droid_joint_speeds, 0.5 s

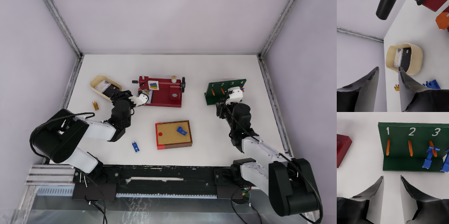R joints 10 60 13 30 -1 0, 315 -252 118, 94 17 -28, 18 -98 1, 24. L joints -33 89 21 57 -38 57, 356 229 136, 98 10 -15, -9 -44 -89, 31. Camera -147 -22 874, 48 2 -88, 2 -100 -1

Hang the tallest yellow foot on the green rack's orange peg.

[0.68, 0.43, 0.28, 0.01, 0.70, 0.25, 0.71, 0.17, 0.01, -0.10, 0.08, 0.01, -0.45, 0.62]
